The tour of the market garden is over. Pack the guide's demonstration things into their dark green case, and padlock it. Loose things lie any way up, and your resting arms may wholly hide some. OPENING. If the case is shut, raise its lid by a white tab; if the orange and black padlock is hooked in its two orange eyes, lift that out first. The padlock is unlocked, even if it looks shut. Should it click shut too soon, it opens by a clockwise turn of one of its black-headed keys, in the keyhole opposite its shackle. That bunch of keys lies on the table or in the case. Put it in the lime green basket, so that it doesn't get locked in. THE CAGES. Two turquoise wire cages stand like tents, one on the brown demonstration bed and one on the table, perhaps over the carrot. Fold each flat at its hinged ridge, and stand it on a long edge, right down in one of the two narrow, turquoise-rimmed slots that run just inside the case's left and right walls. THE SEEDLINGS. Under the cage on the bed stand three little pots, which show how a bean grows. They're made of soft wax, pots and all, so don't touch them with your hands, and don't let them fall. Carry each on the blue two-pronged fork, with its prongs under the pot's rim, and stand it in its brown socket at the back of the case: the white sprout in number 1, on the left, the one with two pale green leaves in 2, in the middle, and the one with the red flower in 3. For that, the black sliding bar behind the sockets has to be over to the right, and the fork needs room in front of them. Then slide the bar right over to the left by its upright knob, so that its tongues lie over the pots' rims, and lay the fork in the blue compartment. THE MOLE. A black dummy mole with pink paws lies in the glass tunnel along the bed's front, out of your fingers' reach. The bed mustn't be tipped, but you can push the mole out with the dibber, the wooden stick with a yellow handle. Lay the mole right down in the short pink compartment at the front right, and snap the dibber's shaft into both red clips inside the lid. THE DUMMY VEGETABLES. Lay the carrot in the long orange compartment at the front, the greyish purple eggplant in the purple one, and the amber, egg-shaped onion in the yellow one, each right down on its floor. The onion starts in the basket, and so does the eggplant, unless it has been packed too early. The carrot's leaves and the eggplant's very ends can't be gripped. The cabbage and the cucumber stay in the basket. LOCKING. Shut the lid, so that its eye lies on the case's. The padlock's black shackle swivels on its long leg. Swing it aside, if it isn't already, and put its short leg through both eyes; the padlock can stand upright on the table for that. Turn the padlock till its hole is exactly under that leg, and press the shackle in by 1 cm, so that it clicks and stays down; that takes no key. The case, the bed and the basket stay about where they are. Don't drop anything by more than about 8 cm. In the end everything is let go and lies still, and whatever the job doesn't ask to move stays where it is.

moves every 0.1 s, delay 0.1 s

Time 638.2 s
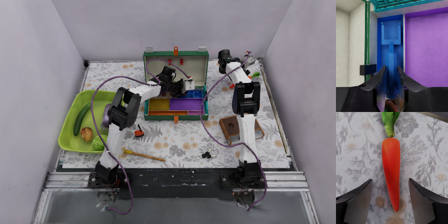C559 R600731441577556531536501407056 L521731415580557520500533405016

L502502501
L501502500
L500502499
L500502498
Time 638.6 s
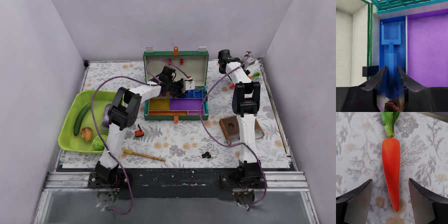C559 R600731441577556531536501407057 L522731416580556521500534406016

L499502498
L499503498
L499503498
R494500497499498502495 L499503498499500501514
R488501493499497505495 L499503498499500501508
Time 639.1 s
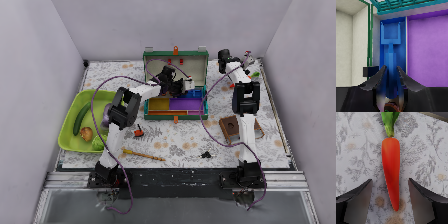C559 R600731441577556531536501407057 L522731416581555520500534406016

R487504492498496506500 L499503498499500501507
R487502491499496506500 L499503498
R495494499502497504500 L499503498
R501490504504498503500 L499503498
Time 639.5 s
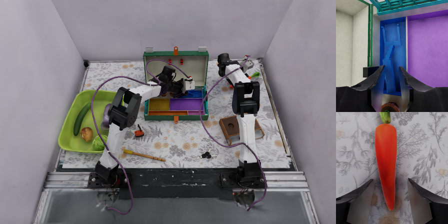C559 R599738438573562529538498408053 L522731416581555520500534406023

R506490508505499502500 L499503499
R507494508504499501500 L499503498
R512499507 L499493495499500501514
R515503505 L499484492499500501514
